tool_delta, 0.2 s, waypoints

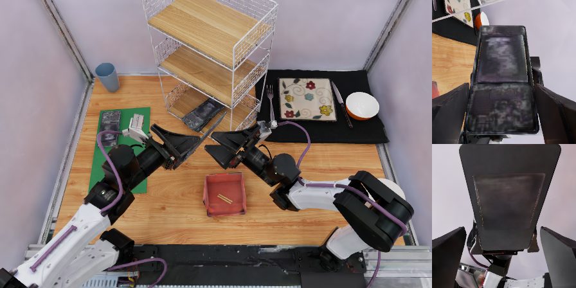R -22 687 411, -76 -28 59, -23 96 16, 86. L -79 679 401, 68 7 73, 28 -95 -17, 75. Camera 971, -2 86 51, 100 2 0

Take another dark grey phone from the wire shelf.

R501503506500500499501 L499501500499499500460
